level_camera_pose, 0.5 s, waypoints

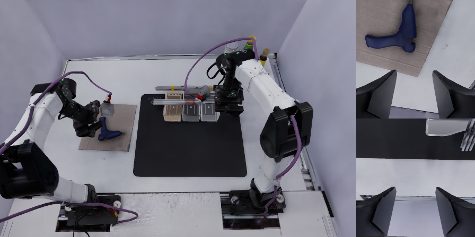R 202 700 427, -1 100 -4, 3 4 100, 59. L -348 727 357, 32 94 8, 29 -2 -96, 53. Camera 857, -2 88 48, 100 2 0
R550675357499600496503504600059 L413682339532594508529498404053

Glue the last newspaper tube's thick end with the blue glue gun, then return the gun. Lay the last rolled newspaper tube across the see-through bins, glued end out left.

R552674356499600498501502600060 L413682339531595508529499404054
